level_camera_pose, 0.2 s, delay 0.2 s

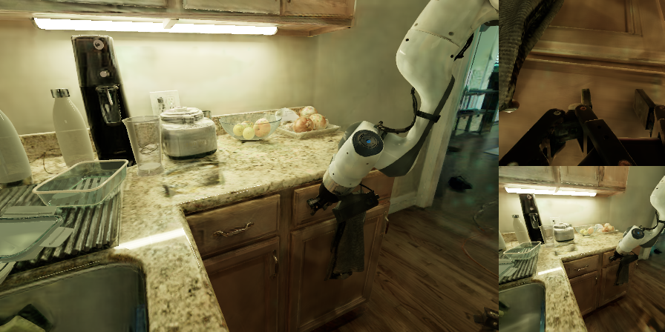R 219 445 722, -13 83 54, -91 12 -40, 46. Camera 314, -1 36 93, 100 3 0
R555611430487583554409512460046

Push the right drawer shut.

R557608424487583555409513460050
